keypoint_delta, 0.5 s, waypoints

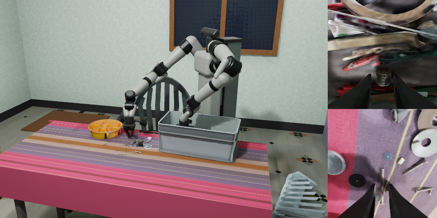R -213 822 1762, -1 100 1, -4 1 -100, 17. L 113 782 1603, 0 100 0, 94 0 -33, 29. Camera 835, 0 34 94, 100 0 0

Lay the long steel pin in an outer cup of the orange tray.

R500501499501501505501501496 L500500500504500498496500501
